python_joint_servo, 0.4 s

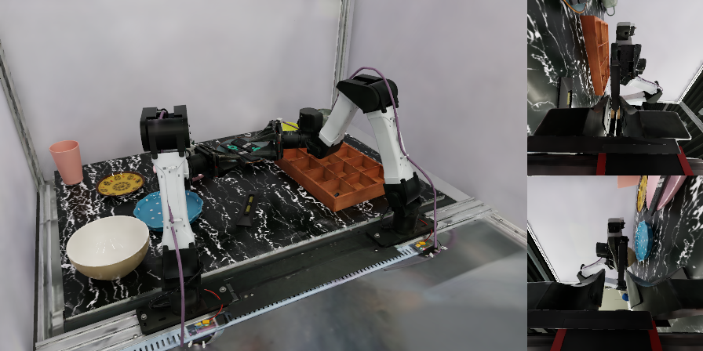R joints 16 117 50 67 -54 90, 377 -36 155, 35 94 0, 0 -1 -100, 39. L joints -15 113 47 57 58 -83, 353 41 140, 28 -96 -8, 2 -8 100, 16. Camera -633 421 705, 78 -37 -51, -44 -90 0
right.servo_j([0.272, 2.043, 0.869, 1.166, -0.939, 1.568])
right.gripper.move(0.039)
left.servo_j([-0.266, 1.979, 0.824, 0.996, 1.018, -1.440])
left.gripper.move(0.016)

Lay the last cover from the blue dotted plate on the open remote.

right.gripper.move(0.040)
left.servo_j([-0.298, 2.016, 0.827, 1.185, 1.000, -1.579])
left.gripper.move(0.001)
